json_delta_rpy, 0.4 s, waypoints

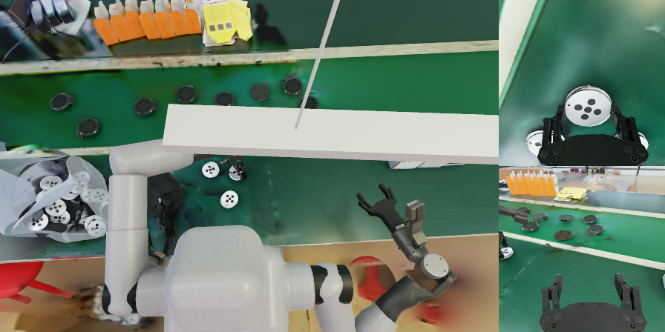R 256 -443 214, 91 34 -25, 35 -94 -1, 72. L 412 -24 24, 0 0 -100, -84 -54 0, 62. Camera 25 -50 1111, 35 -2 -94, -4 -100 0

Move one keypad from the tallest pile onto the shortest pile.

{"left": {"position": {"x": 0.1, "y": 2.0, "z": 10.0}, "rotation": {"roll": 0.2, "pitch": 0.0, "yaw": -0.6}, "grip": 0.80}}
